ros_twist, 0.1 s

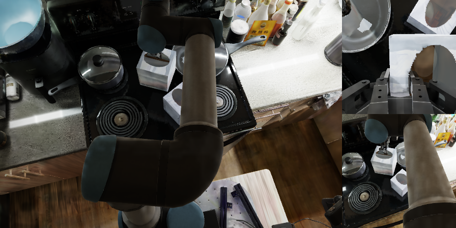R 575 -150 262, 0 0 -100, -77 64 0, 23. Camera 63 24 1038, 32 -14 -94, -39 -92 0

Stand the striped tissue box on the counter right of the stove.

twist: {linear: {x: -0.069, y: -0.237, z: -0.003}, angular: {x: 0.00, y: 0.00, z: 0.30}}
gripper: {position: 0.023}
